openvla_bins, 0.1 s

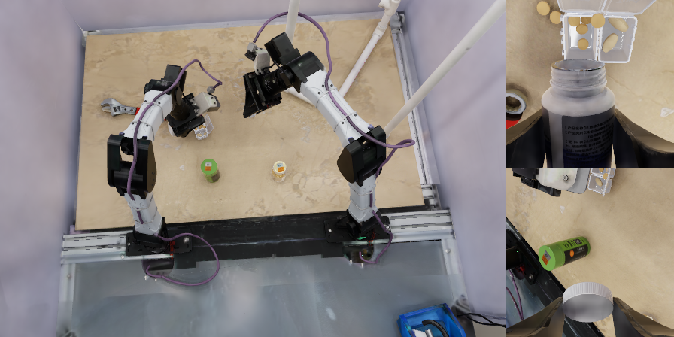R -6 -164 1089, -69 24 69, 62 -31 72, 38. L -225 -134 1241, 20 21 96, 41 87 -28, 50. Camera 1215, -1 -27 -96

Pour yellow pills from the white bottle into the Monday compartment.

128 128 128 128 128 128 0 128 128 128 128 128 128 25
